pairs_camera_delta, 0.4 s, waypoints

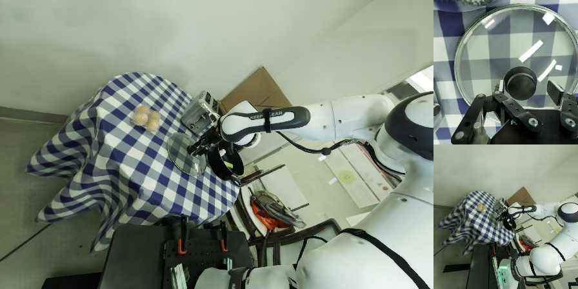R -111 28 707, -74 52 43, -4 60 -80, 72. Camera 461, 73 -52 -45

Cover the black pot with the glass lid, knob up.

position x=-1 y=-4 z=+5 rotation rx=+0.4 ry=+1.2 rz=+0.4 grip=-41
